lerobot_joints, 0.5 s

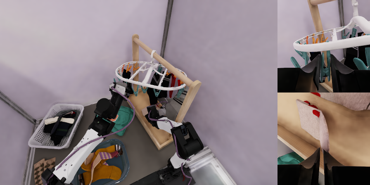R joints 2 90 46 -2 17 74, 400 -311 61, 65 -26 -71, -76 -27 -59, 4. L joints -52 115 117 17 -9 16, 410 -155 468, 70 -64 32, -61 -77 -20, 17. Camera -59 -41 916, 63 -26 -73, -38 -92 0
{"right_j1.pos": 1.7, "right_j2.pos": 89.6, "right_j3.pos": 45.6, "right_j4.pos": -2.4, "right_j5.pos": 16.6, "right_j6.pos": 74.4, "right_grip.pos": 5, "left_j1.pos": -52.5, "left_j2.pos": 114.9, "left_j3.pos": 117.5, "left_j4.pos": 17.0, "left_j5.pos": -9.1, "left_j6.pos": 15.7, "left_grip.pos": 20}

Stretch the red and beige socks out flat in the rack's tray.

{"right_j1.pos": 1.8, "right_j2.pos": 88.8, "right_j3.pos": 45.2, "right_j4.pos": -3.7, "right_j5.pos": 16.7, "right_j6.pos": 74.8, "right_grip.pos": 0, "left_j1.pos": -52.5, "left_j2.pos": 114.9, "left_j3.pos": 117.5, "left_j4.pos": 17.0, "left_j5.pos": -9.1, "left_j6.pos": 15.7, "left_grip.pos": 14}
